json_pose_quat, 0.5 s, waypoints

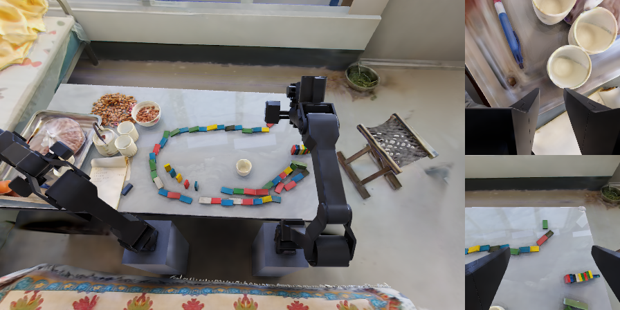R 349 -227 272, 76 0 -65, 0 -100 0, 86. L 193 555 89, 16 16 -97, 85 -53 5, 26. Camera -149 -39 845, 50 -1 -87, 2 -100 2
{"right": {"position": [0.349, -0.227, 0.272], "rotation": [0.001, -0.907, 0.002, -0.421], "gripper": 0.086}, "left": {"position": [0.193, 0.555, 0.089], "rotation": [0.032, -0.868, -0.484, -0.108], "gripper": 0.026}}

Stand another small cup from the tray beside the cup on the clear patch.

{"right": {"position": [0.349, -0.227, 0.273], "rotation": [0.001, -0.907, 0.001, -0.421]}, "left": {"position": [0.206, 0.578, 0.078], "rotation": [0.034, -0.867, -0.485, -0.108], "gripper": 0.025}}
